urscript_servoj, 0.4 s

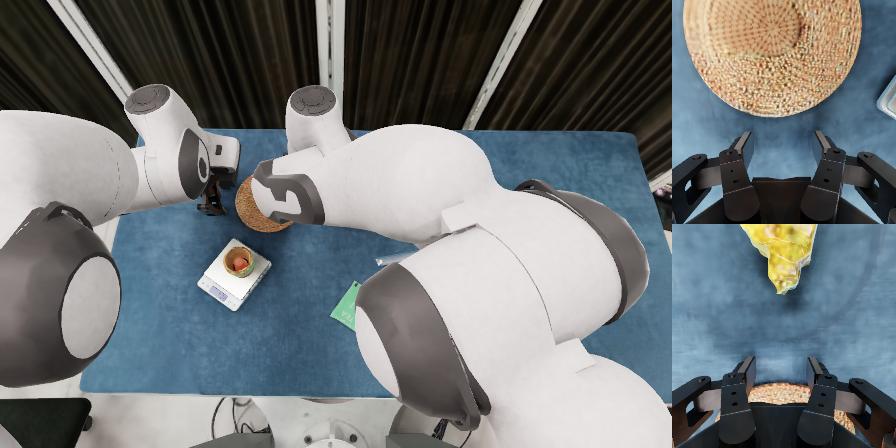R joints 21 40 4 -105 1 147 69, 589 24 17, 0 6 -100, -100 3 0, 46. L joints -5 33 3 -118 -13 150 56, 584 220 24, -1 -9 -100, -100 3 1, 54. Camera 176 -30 851, 38 0 -92, 0 -100 0
servoj([0.3677, 0.7056, 0.0628, -1.8260, 0.0200, 2.5594, 1.2092]) # right
rq_move(117) # right
servoj([-0.0886, 0.5704, 0.0540, -2.0600, -0.2316, 2.6098, 0.9697]) # left
rq_move(94) # left

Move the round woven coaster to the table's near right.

servoj([0.3382, 0.7143, 0.0893, -1.8266, 0.0397, 2.5679, 1.1655]) # right
servoj([-0.0962, 0.6040, 0.0556, -2.0316, -0.2356, 2.6201, 0.9543]) # left
